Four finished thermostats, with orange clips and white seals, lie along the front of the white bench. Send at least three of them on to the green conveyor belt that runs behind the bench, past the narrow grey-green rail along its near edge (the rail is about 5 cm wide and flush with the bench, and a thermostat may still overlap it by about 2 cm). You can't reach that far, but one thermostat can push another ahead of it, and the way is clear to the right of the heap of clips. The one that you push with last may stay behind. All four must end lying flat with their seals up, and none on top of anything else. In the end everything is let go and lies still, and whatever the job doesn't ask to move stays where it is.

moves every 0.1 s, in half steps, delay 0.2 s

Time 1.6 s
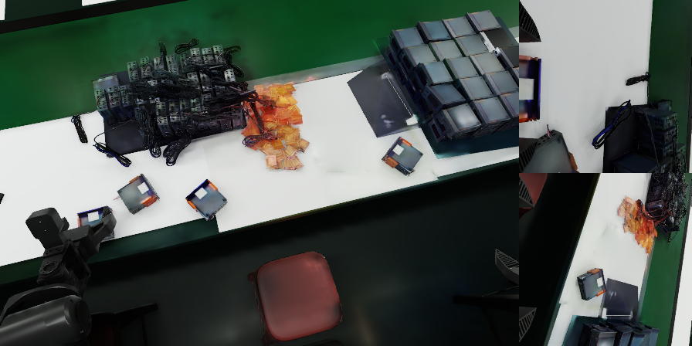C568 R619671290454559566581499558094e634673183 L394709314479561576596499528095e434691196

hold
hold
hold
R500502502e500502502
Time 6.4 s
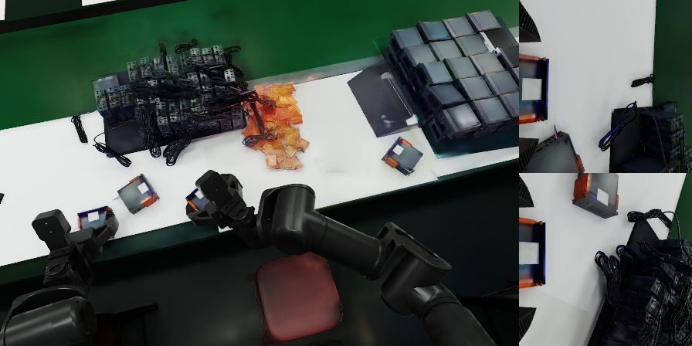C568 R463712327443561555569499572094e574677266 L395712310477562575596500529095e436692194

R505534503 L500532498
R502532500 L503534497
R502528499 L502530499
R503518497498498500467 L502520499499500498466
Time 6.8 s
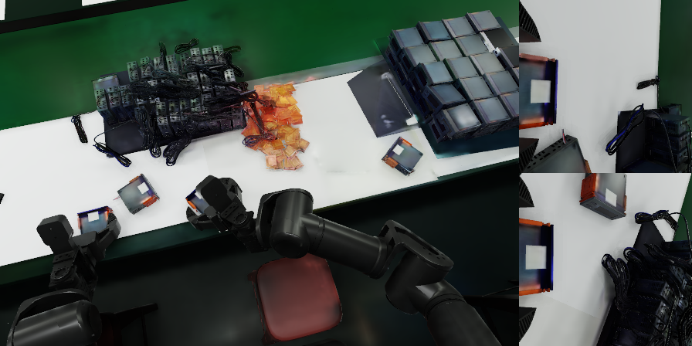C568 R462716326443561555569499572094e575676267 L394717310477561576596501529095e437693191

R502508499500498500467e507496506 L504508499499500498466
R502504500500500500471 L504502499500500498471
R502502500500500500484 L502500500500500500483e493498494
R502502500500500500483 L502500500500500500483e493498494
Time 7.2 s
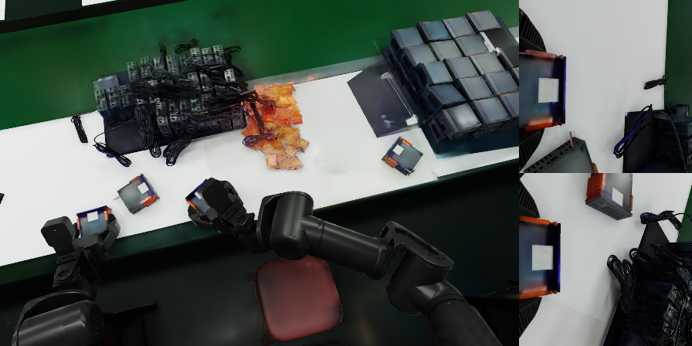C568 R462719326442561555568499573079e576676267 L394719310477562575596500529079e437693190

R502502500500500500483 L498500500502500500483
R502490500 L500492500
R502478500 L500484500
R500468502 L500478500
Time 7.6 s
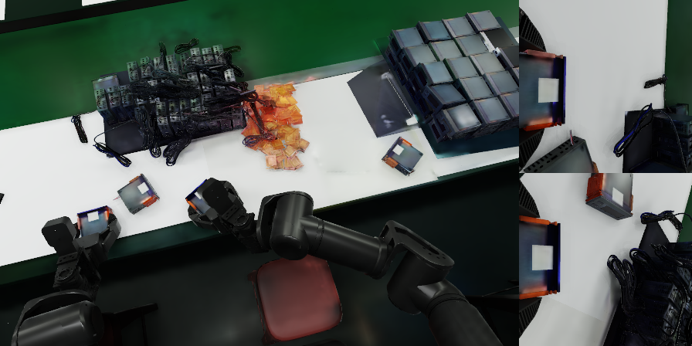C568 R463719326443561554568499573079e576676267 L394719310477561576596500529079e437693190

R497458503 L499474504
R497458503 L499472504
R497460503e504476519 L498472501
R497474503e506476520 L497480503
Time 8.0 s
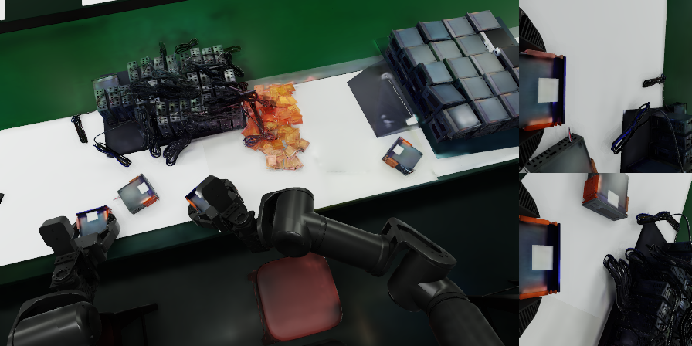C568 R463713325443562554568499573079e576674269 L395716309478562575596499529079e437693191

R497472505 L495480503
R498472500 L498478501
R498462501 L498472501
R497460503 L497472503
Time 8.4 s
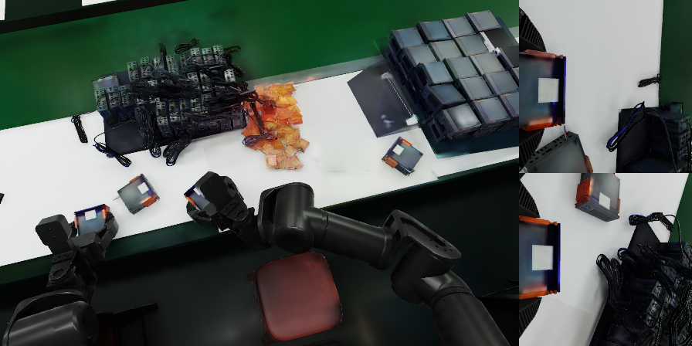C568 R463709325443562554568499573079e577671271 L395714309478562575596499529079e436692192

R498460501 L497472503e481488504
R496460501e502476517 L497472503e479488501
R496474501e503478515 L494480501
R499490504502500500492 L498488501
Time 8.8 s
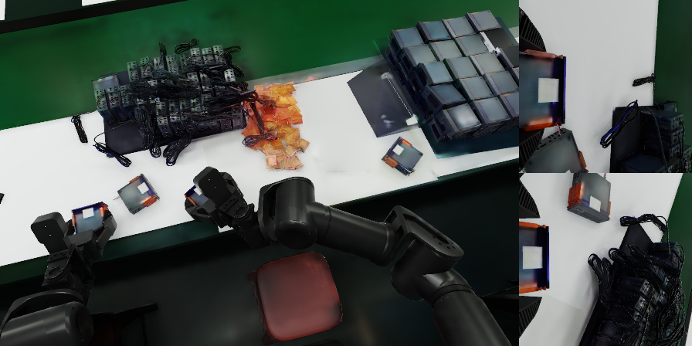C568 R463702325443561554569500573070e577669273 L395709310478562575596499529079e434691193

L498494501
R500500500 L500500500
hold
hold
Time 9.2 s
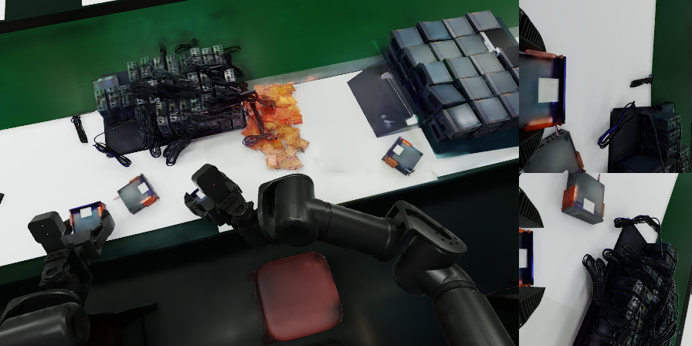C568 R463701326443561555569499573062e577667274 L395708310478561576596499529079e433691193

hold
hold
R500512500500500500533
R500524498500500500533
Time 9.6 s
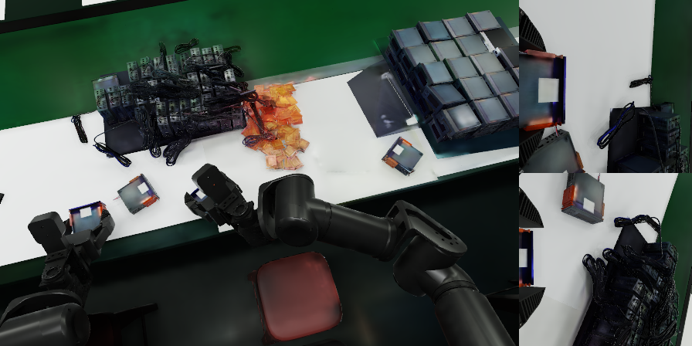C568 R463701326443561555569499573062e577667274 L395709310478561576596499529079e433691193

R502534499498500500526
R504536499498500500511
R504532501
R502532499e506498501
